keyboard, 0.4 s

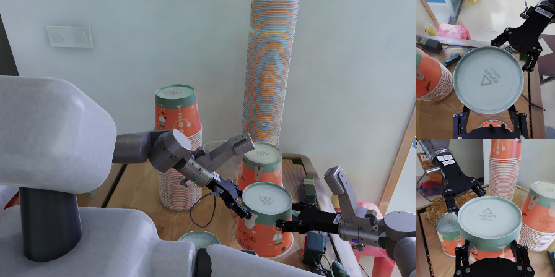R 203 554 575, -75 34 57, 61 2 79, 70. L 101 547 603, 71 70 8, 12 0 -99, 70. Camera 810, 1 50 87, 100 -1 0

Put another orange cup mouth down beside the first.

R> d4 f51 s15 k1 e1 l1 L> d4 f50 s15 j3
